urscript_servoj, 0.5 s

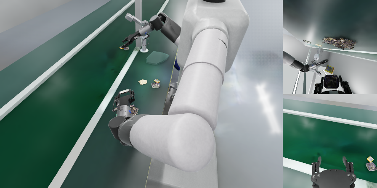R joints -6 14 25 -116 -13 51 50, 468 -327 140, 80 20 -57, 25 -97 1, 70. L joints -61 82 112 -108 109 25 34, 297 136 127, 33 -92 -23, 88 39 -28, 50. Camera 65 684 663, 20 -71 -67, -96 -27 0
servoj([-0.1055, 0.2461, 0.4397, -2.0239, -0.2191, 0.8930, 0.8670]) # right
rq_move(0) # right
servoj([-1.0607, 1.4321, 1.9534, -1.8926, 1.8967, 0.4349, 0.5900]) # left
rq_move(76) # left

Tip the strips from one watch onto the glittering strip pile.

servoj([-1.1084, 1.4574, 1.9283, -1.9461, 1.6624, 0.1169, 0.5836]) # left
rq_move(114) # left
